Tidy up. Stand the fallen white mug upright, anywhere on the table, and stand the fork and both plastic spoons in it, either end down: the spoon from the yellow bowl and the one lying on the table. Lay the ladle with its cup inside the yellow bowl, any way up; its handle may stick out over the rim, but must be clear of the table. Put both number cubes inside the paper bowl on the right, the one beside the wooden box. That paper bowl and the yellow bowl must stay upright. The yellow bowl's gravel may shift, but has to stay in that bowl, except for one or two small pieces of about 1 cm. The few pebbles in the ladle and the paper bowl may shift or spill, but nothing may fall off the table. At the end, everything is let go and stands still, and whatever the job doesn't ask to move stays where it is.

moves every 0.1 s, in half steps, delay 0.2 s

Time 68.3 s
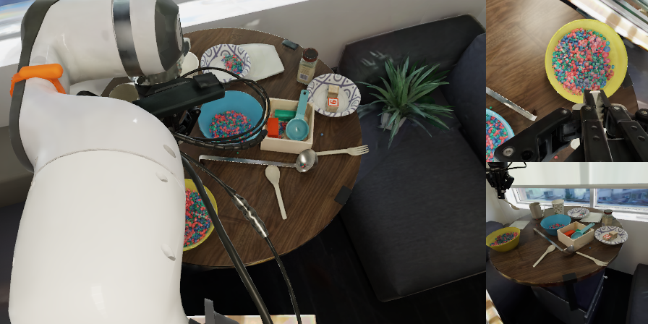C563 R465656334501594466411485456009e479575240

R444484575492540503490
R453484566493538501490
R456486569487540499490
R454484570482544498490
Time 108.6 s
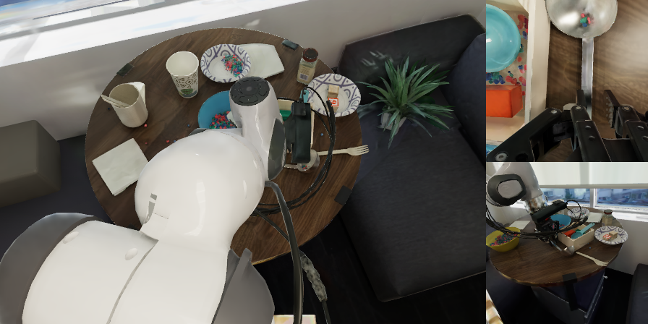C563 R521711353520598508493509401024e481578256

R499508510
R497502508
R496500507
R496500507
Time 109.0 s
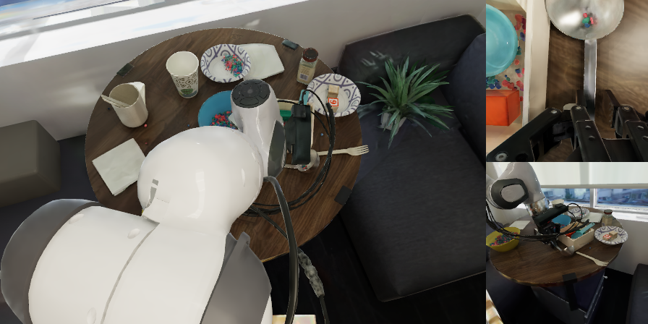C563 R522713353520598507493509401024e481578259

R496502504503500503475
R497502503501500501475
R497502500500500500478
R499502499500500500487
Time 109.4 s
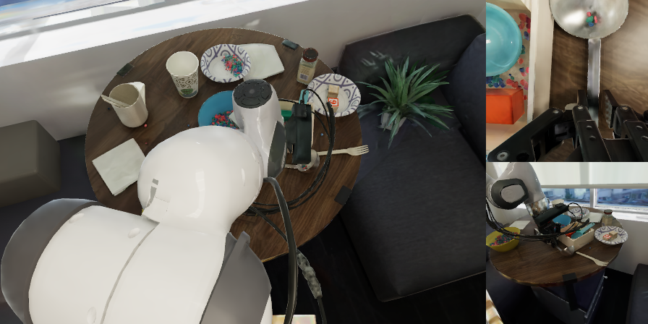C563 R521712354519598509493510401012e481578259

R499502499500500500488
R499502499500500500488
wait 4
R499494496
R497486494
R497464489
R497442483
R496422476
R496406470
R496412467
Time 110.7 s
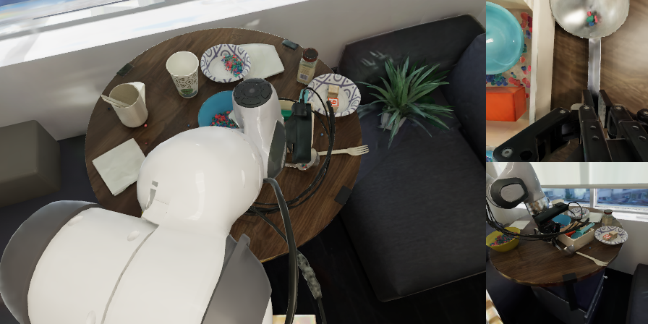C563 R521710354519598509493511401012e481578256

R497424469
R499446470
R499466473
R500478475
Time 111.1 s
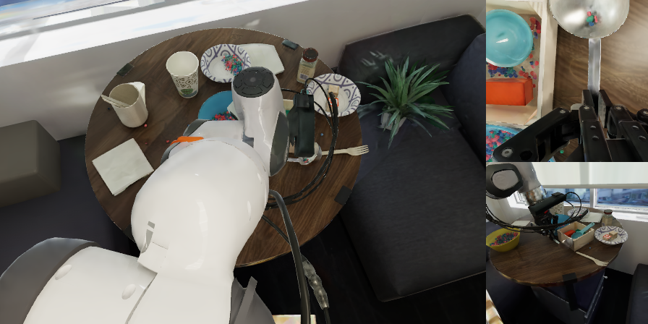C563 R520700353518598510494512401012e482576249

R502484476
R502484479
R502482479
R502482482
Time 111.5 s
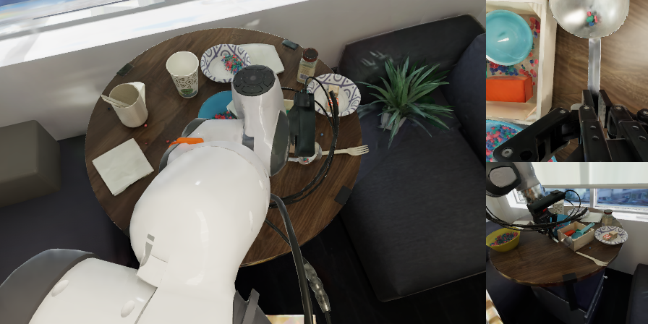C563 R520700352518598510494511401012e482576247

R500484489
R499490493
R499498496
hold
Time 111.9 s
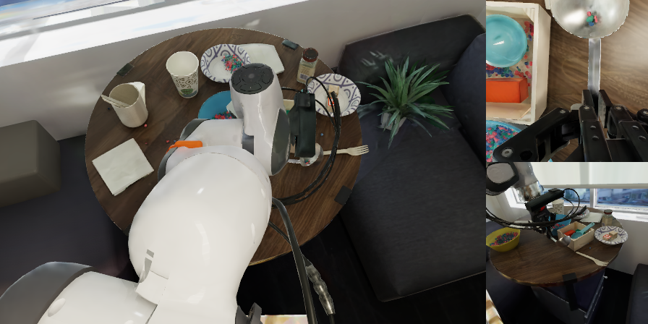C563 R520697350519598509493510401012e483576244

R501504501
R503504503
R504502504
R504502504
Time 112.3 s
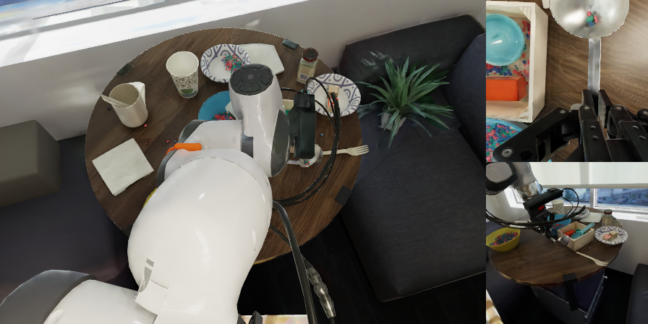C563 R520697350519598509493510401012e483575243

R504504504
R501504504
R501504504
R501504504
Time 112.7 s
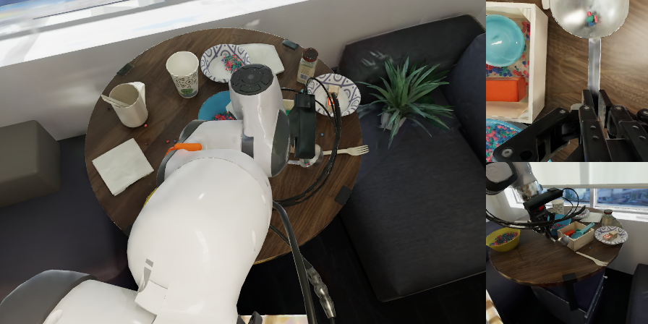C563 R520697349519598509493510401012e483575243

R501502504
R503502506
R503500506
R503500506
R503498506
R503498506
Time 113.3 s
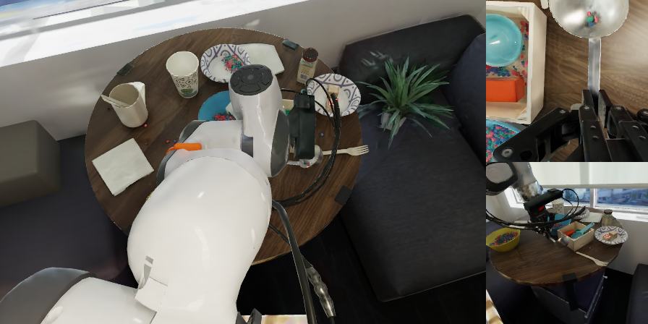C563 R520698349519598508493510401012e483575244

R503484506
R501472504
R490448499501504501490
R477428489500510503490
R451424473503522506490
R428428461506534506490
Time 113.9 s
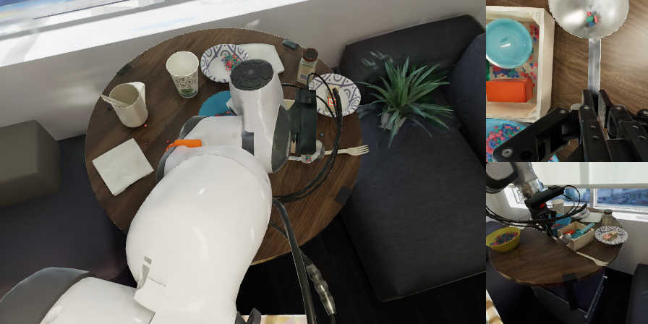C563 R521694352520598509492511401012e483575242

R438450460506528506490
R431470450506532506490
R425488442506536506490
R434496445503532506490
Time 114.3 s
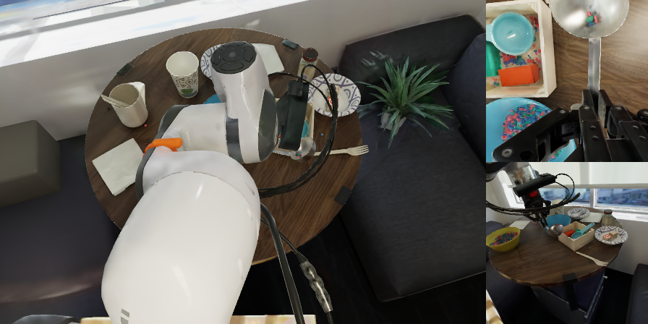C563 R512685351519598510477514404012e482575235

R425498442504534504490
R421498440506538506490
R434498445504534504490
R428498442506536506490
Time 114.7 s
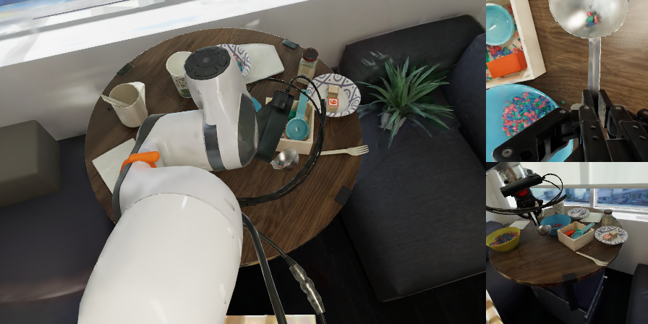C563 R501685347518598510460517410012e481575230

R423498439506540506490
R434498445506534506490
R425500442504536507490
R421500440506540509490
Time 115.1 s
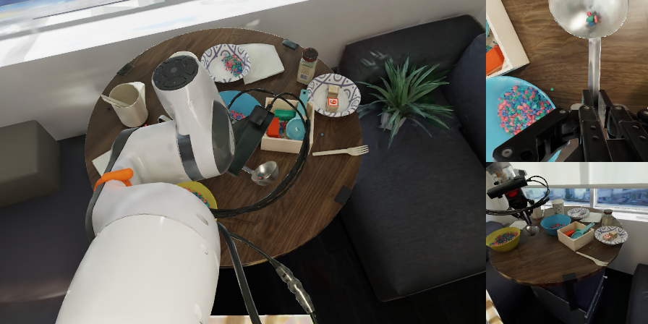C563 R491685343519598510445519419012e479576225

R431500445504536507490
R427502443506538509490
R421502440506540509490
R432502446504534507490
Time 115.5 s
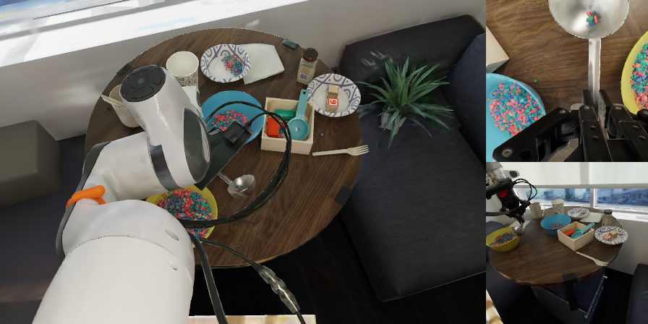C563 R481686339519598511431521431012e478576221

R427506443504536507490
R422510442504540507490
R427514443504534507490
R432516446503528506490
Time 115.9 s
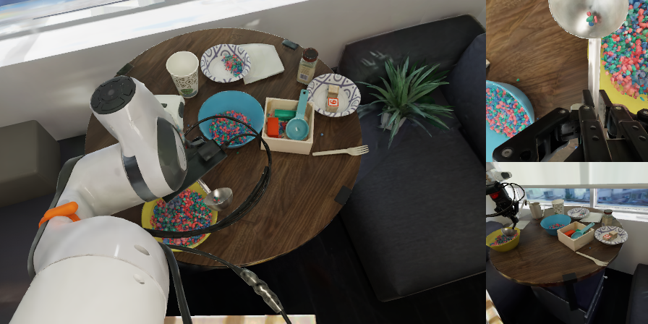C563 R470687335518598511419521445012e476577218

R449518452501518504490
R462518459499510504490
R472528466499506504490
R478536472
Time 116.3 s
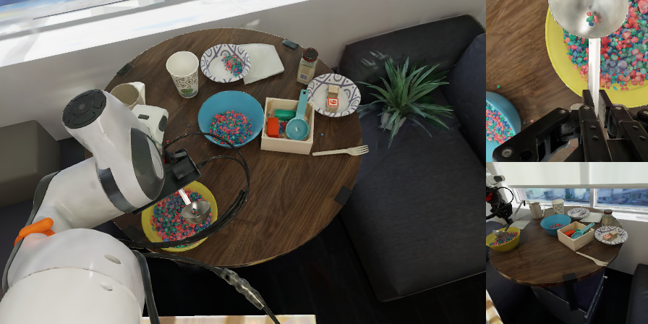C563 R462690331519598511414522454012e475577217

R483546477
R486550483
R489550486
R492538489
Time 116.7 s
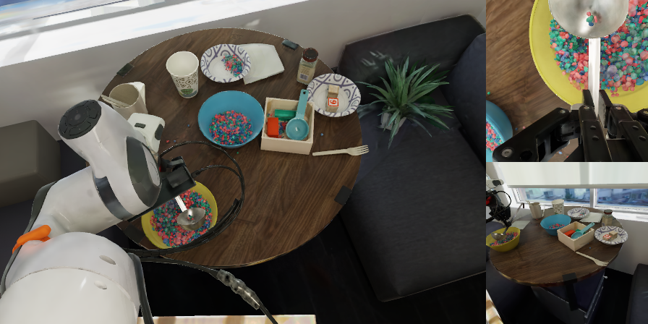C563 R460694329518598510413521455012e474577218

R493532490
R496528490
R497526492
R499526490
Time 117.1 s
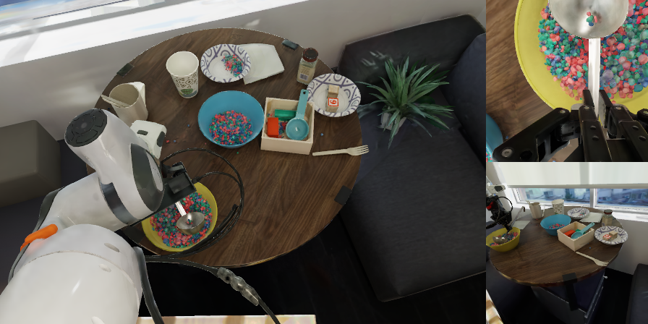C563 R459699328517598509413520455012e474576221

R500524492
R503522492
R503520492
R504516493
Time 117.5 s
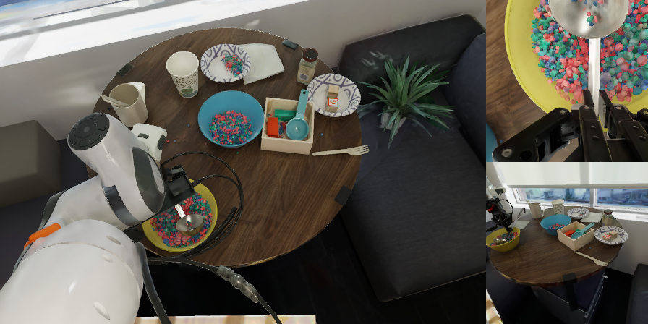C563 R459702328517598509413519455012e473576223

R504516493
R506516492
R506514492
R504514490501500499518
R504514490501500499518
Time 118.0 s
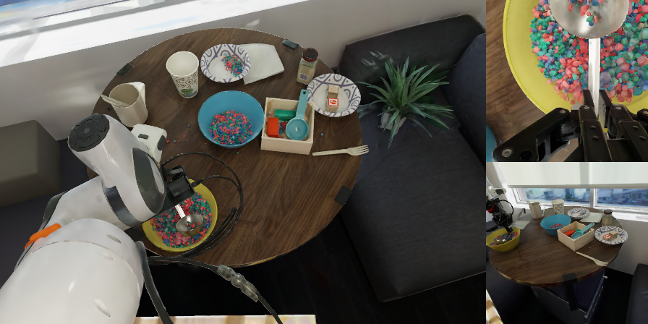C563 R459702328517598510413519456012e473576223

R504514490500500500518
R504512493500500500510
R504506496
R504502496
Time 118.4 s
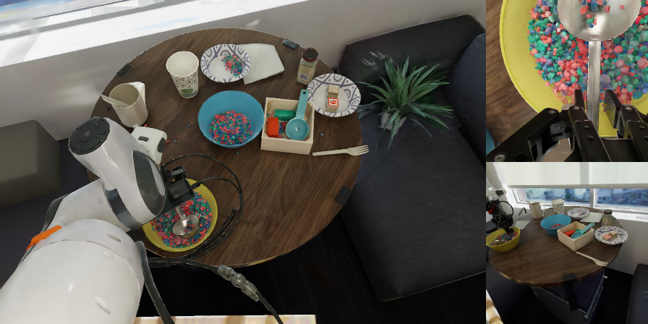C563 R459703327517598510413519455030e473576223

R503500497
hold
hold
hold
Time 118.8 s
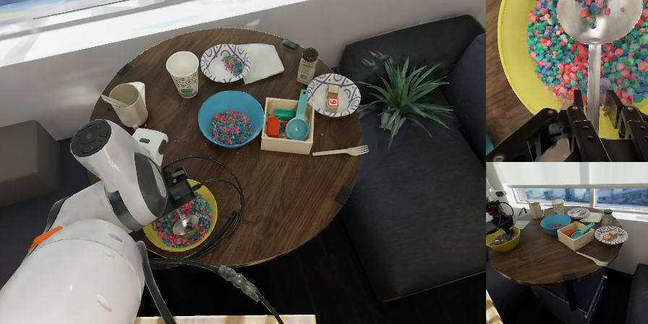C563 R459704327517598510413520456029e473576224

hold
hold
hold
hold
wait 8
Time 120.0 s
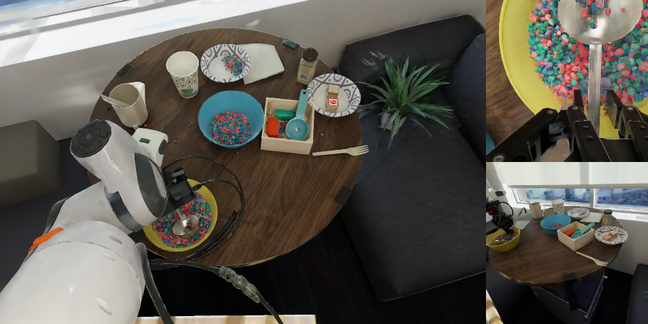C563 R459703327517598510413520456029e473576222

hold
R499490499
R499478499
R499452499
R497430497
R494404494
R492386494
R500384497497504503500
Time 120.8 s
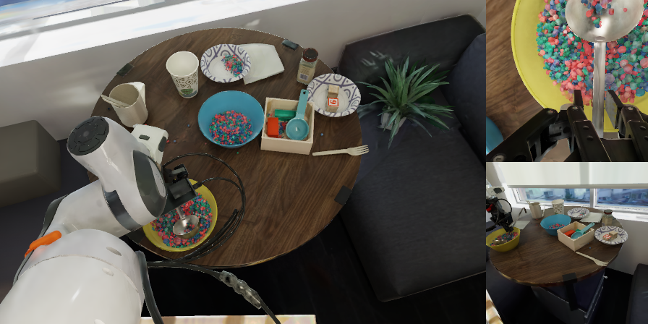C563 R460697328518598512412522457029e474577217

R508388500497510506500
R531412509499524507526
R551432517500534506526
R542458514497530506523
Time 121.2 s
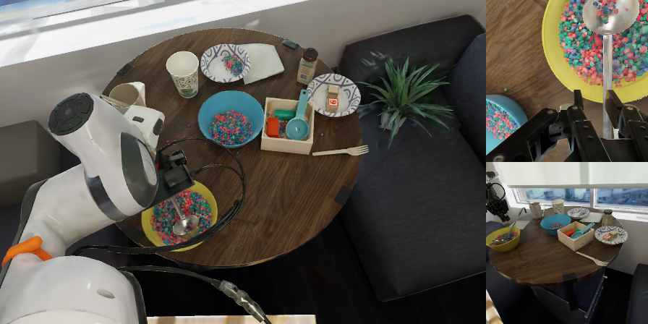C563 R463681329519597514410523463032e476579209

R552478519499536504515
R561488524499542504506
R548492520499534504500
R556500529500536503500
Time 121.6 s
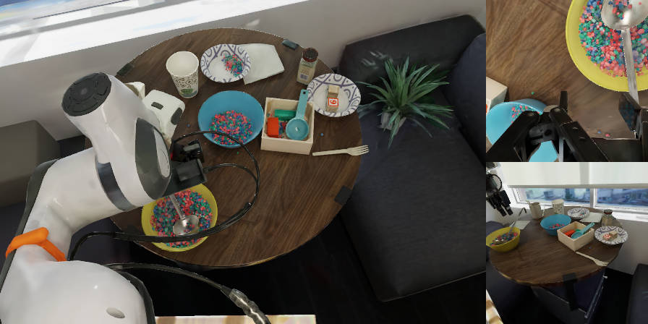C563 R472676331519597514405522480055e475580207

R563508536500540503500
R555510536500534503500
R562514543501538501500
R569518550504542501500
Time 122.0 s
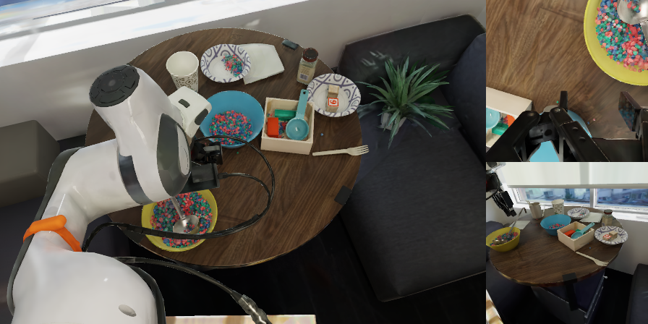C563 R482676333520597512402521498055e473579209

R556516546503534500500
R563518547503536503500
R569518550503540503500
R558514547503534503500
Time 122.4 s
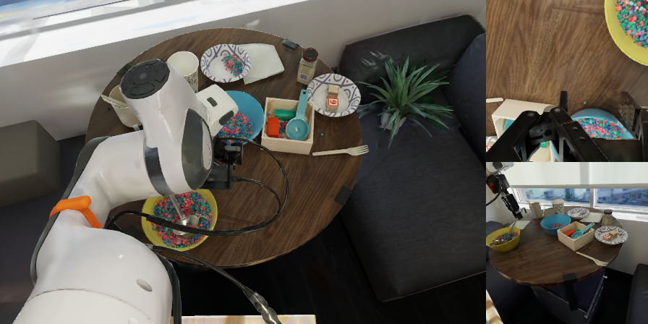C563 R491677336522597511403520517055e471578214

R566516550503536503500
R570518551504540501500
R559516546504534501500
R566520550504538501500
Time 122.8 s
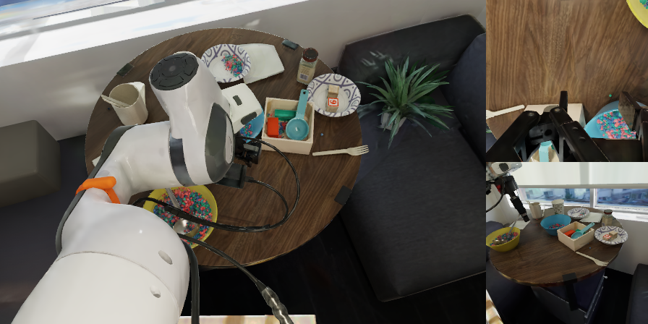C563 R501679340523597510408518536055e471576221

R572522553504540501500
R561520547503534503500
R568524551503536503500
R575526553503540503500
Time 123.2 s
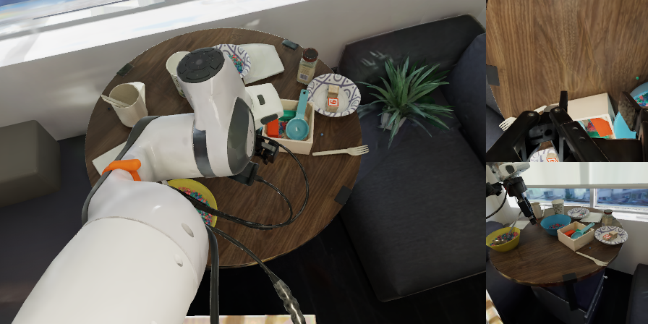C563 R511680344524596510417516553055e471575228

R562524548503534503500
R569526550503538503500
R575528553504542501500
R562524548504534501500
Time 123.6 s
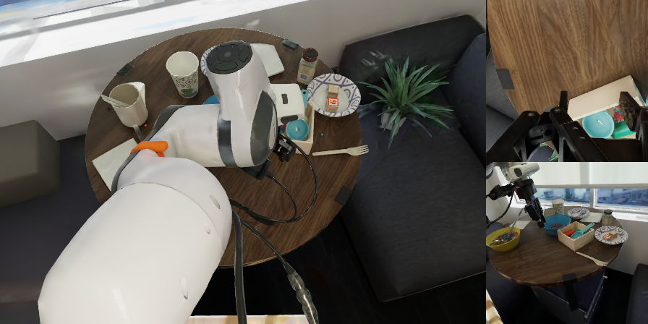C563 R521682347525597508428513568055e474575235

R570526551504536501500
R576530554506540503500
R565526548503534503500
R570530551503536503500
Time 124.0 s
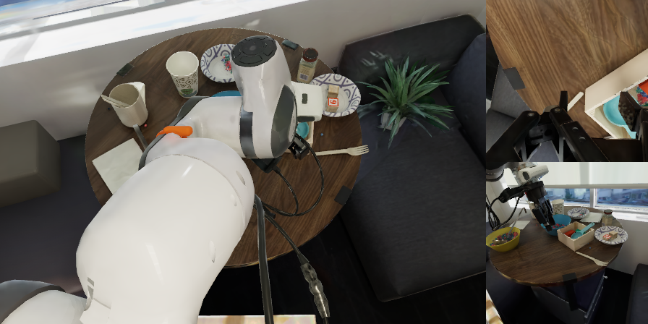C563 R531684351526596507443510581055e477575243

R576534554504540501500
R562530548504534501500
R568540551504538501500
R566546550506538503500
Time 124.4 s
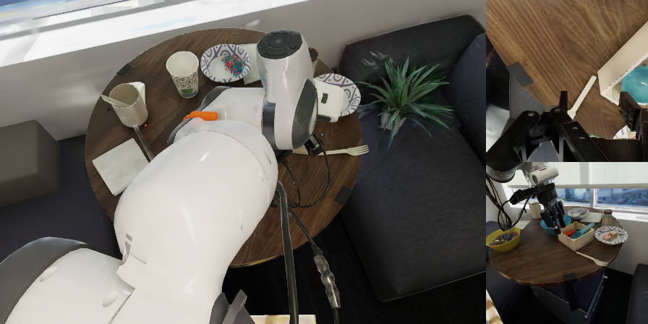C563 R541686355526596505459506591055e480576250

R558544547503534503500
R552548544503530503500
R545546543503528503500
R537544540503524503500
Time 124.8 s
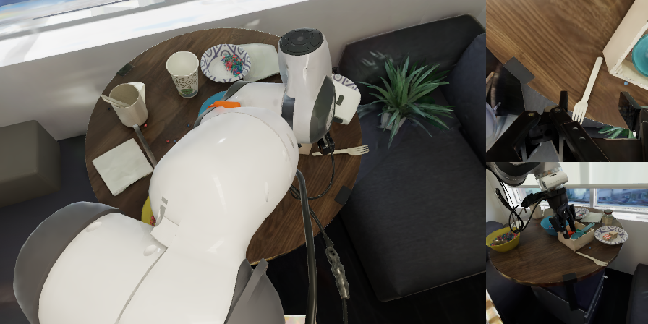C563 R549690358527596503475503597055e484578258

R531540537503520503500
R525538534503518503500
R518532530501512504500
R515528527500510503500
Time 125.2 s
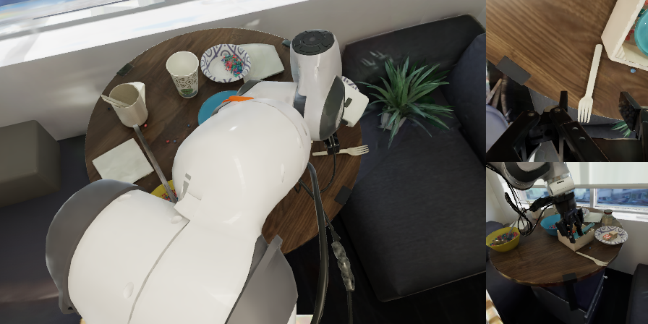C563 R554694360527596502486501599055e487580263

R513528527501510504500
R514528528501512504500
R514530528501512504500
R513530527501510504500
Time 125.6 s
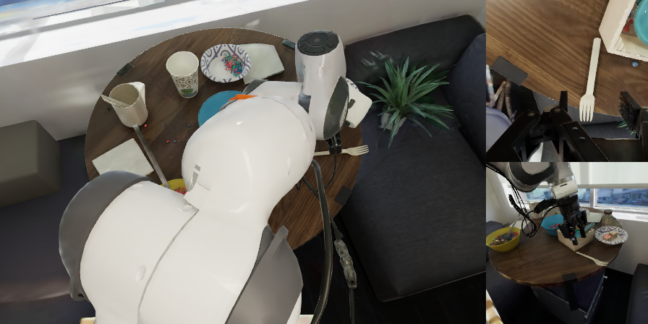C563 R556695361527596502491501600055e488581265

R508528525501508504500
R503524523501504504500
R500520523
R498518521
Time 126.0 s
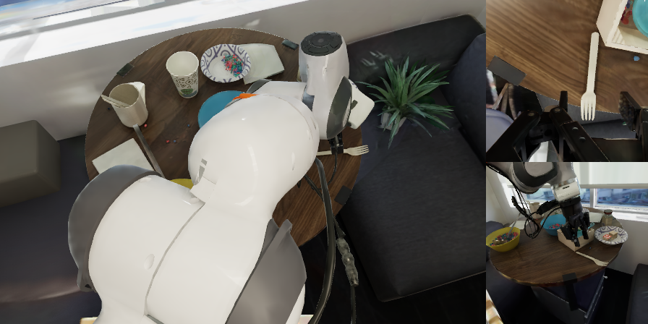C563 R558697362528596502494500600055e489582267

R497518520
R497518520
R497514514
R497508511
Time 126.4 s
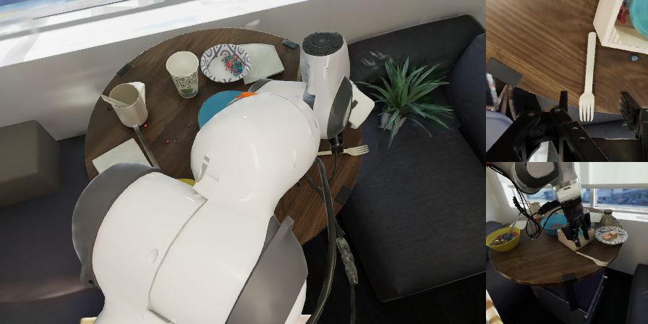C563 R558698363527596502495500600055e490583268

R496502507
R496498501
R497496497
R497496494
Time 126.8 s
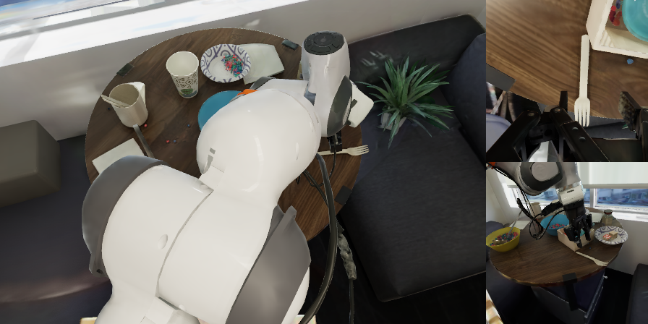C563 R558700365526597502495499600055e490584270

R499496493
R499496493
R499496493
R499496493
R497496494
R497496494
R497496494
R497498494
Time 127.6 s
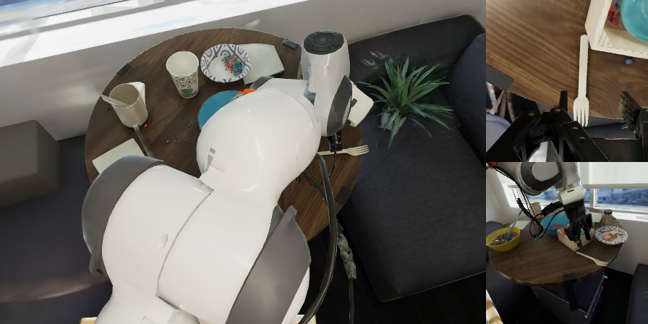C563 R558699365526597502495499600055e490584270

R497500494
R497502494
R497502494
R496502496
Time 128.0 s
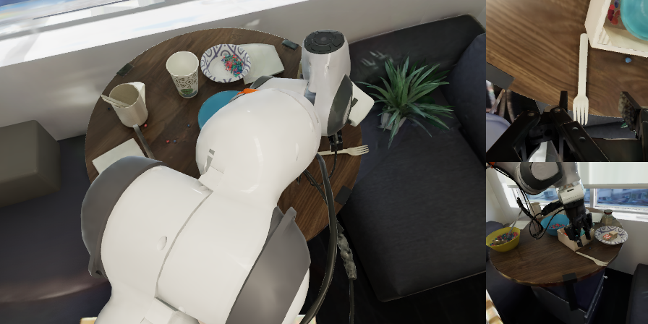C563 R558699365526597502495499600055e490584270

hold
hold
hold
hold
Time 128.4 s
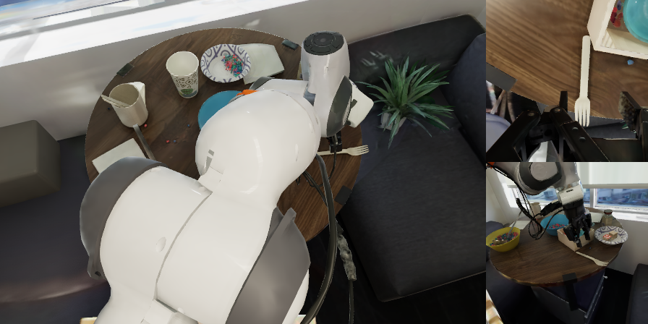C563 R558699364526597502495500600055e490584270

hold
R503510500500500500480
R504520499500500500480
R507542496500498500483
R511562497500496500492
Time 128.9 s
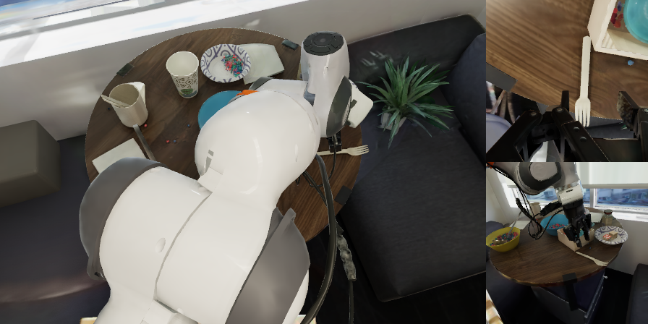C563 R558700364525597501495500600044e490584270

R516576504
R518584510
R518574513
R520562514
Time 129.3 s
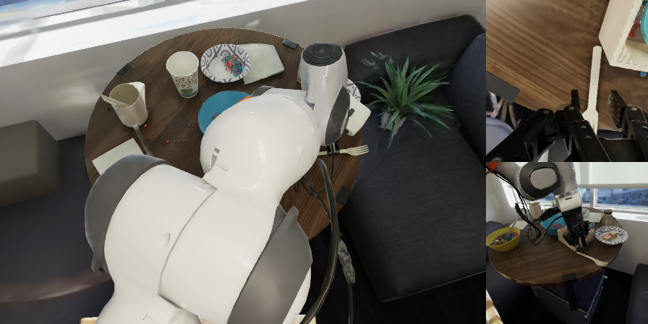C563 R557707362524597501494501600035e491585271

R520540514
R520524514
R518514513
R518510513
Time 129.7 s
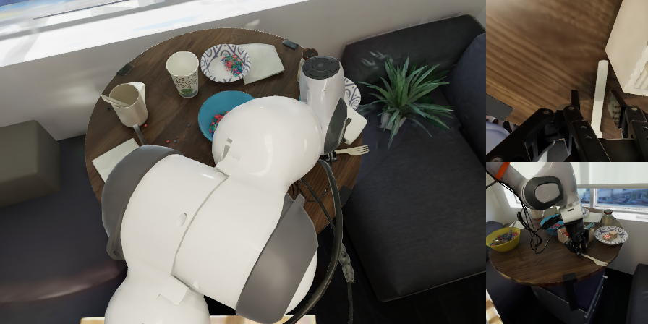C563 R557714362523597501493501600035e493587275

R517510511
R513508510
R507506510499498496464
R503502508499498499464
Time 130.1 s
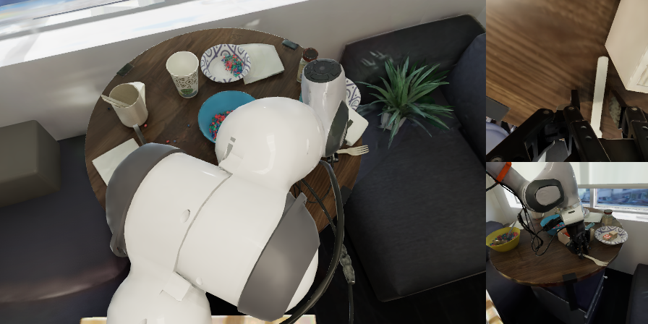C563 R559715362524597502493499600035e494587276

R500500506499500499467
R499502501499500499476
R499502499500500500485
R497502497500502500491
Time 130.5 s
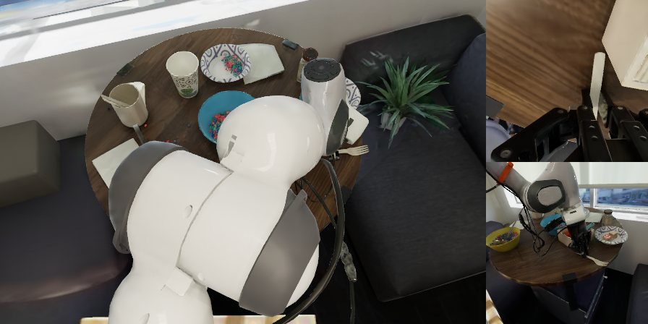C563 R560715364526597502492500600009e494588276

R497502497500502500491
R497502497500502500491
R497502497
R497502497
R497502497
R497502497
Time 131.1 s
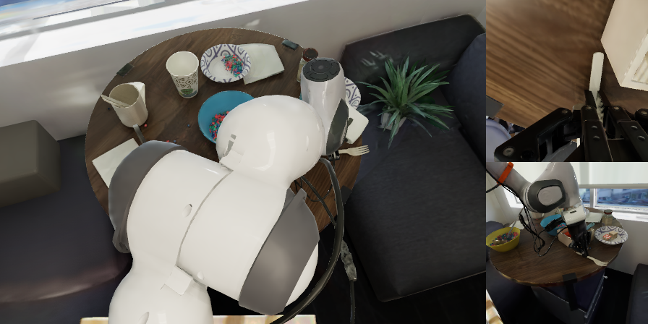C563 R560715364526597502492500600009e494588277

R499494496
R499486493
R497466489
R497444483
R497424477
R497408472
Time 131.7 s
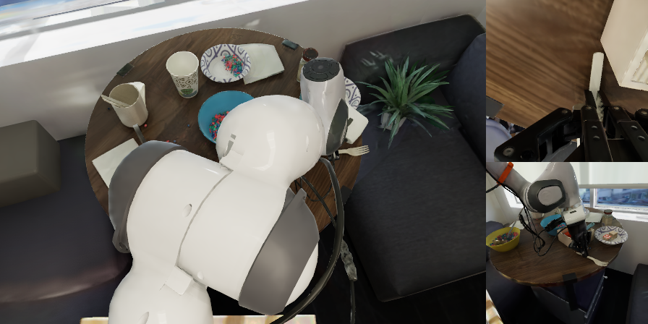C563 R560714364526596502493499600009e493587276

R493412470
R492424472
R489448474497496503491
R487466476496496504491
